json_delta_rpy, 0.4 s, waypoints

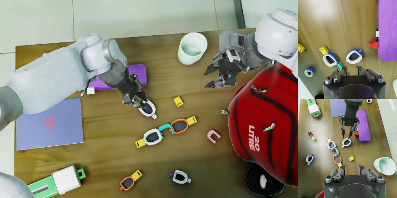R 451 -142 238, 3 38 -93, 100 -9 0, 35. L 445 27 75, -21 -40 -89, 97 -14 -17, 26. Camera 121 43 1229, 28 -2 -96, -9 -100 0

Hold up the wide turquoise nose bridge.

{"right": {"position": {"x": 0.0, "y": 0.0, "z": -0.1}, "grip": 0.39}, "left": {"position": {"x": -19.1, "y": -6.2, "z": 13.1}, "rotation": {"roll": 6.8, "pitch": 15.8, "yaw": 41.8}, "grip": 0.21}}
